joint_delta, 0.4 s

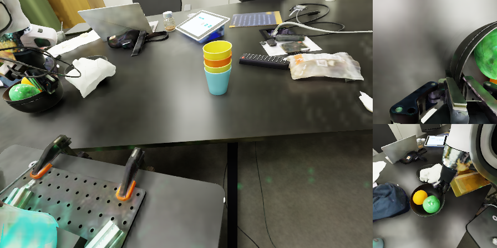R joints 15 23 25 -144 21 176 22, 367 331 64, 2 26 -97, 10 96 26, 10. Camera 47 -296 361, 64 31 -71, 31 -94 -14

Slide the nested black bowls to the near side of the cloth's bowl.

R487437516486512452504491
